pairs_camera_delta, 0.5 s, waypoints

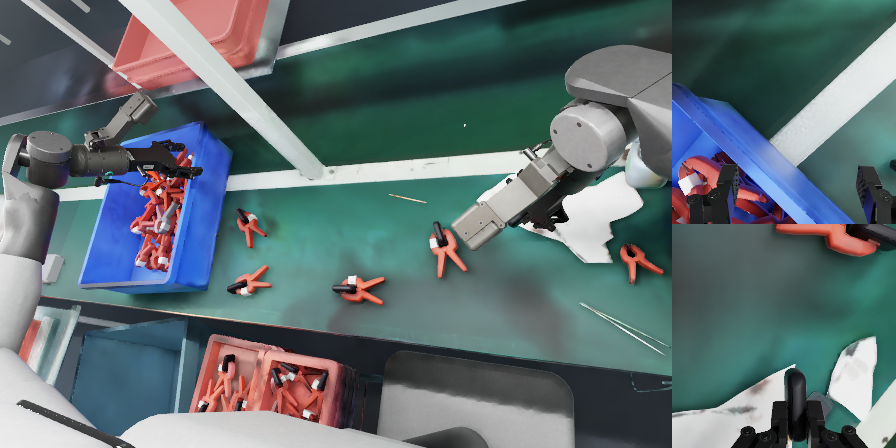R 275 -15 608, 13 29 95, -56 -77 31, 11. L -316 -139 889, 62 -13 77, 61 69 -37, 72. Camera 710, -44 -35 -83

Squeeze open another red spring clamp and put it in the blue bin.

R: position x=+36 y=-100 z=+29 rotation rx=+26.3 ry=+5.0 rz=+13.1 grip=-11 | L: position x=+124 y=+66 z=-53 rotation rx=+9.7 ry=+7.1 rz=+28.5 grip=+1
